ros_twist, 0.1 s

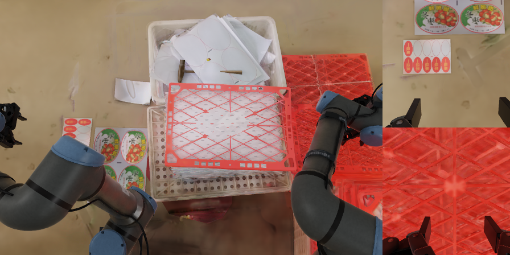R 582 -523 273, -19 -3 -98, 22 -98 -1, 65. L 306 657 322, 6 -25 -97, -97 -23 0, 87. Camera 49 -41 1588, 32 8 -94, 25 -97 0

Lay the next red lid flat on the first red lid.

right_twist: {linear: {x: -0.012, y: 0.002, z: -0.060}, angular: {x: 0.00, y: 0.00, z: 0.00}}
right_gripper: {position: 0.065}
left_twist: {linear: {x: 0.000, y: 0.000, z: 0.000}, angular: {x: 0.00, y: 0.00, z: 0.00}}
left_gripper: {position: 0.087}
